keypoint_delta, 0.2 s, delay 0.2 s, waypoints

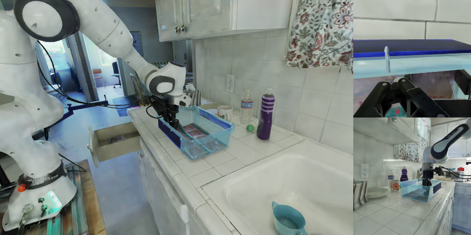R -73 399 816, -20 96 18, -45 -26 86, 64. Camera 438, -3 38 92, 100 7 0

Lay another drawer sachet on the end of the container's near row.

R499503499499497505510504490
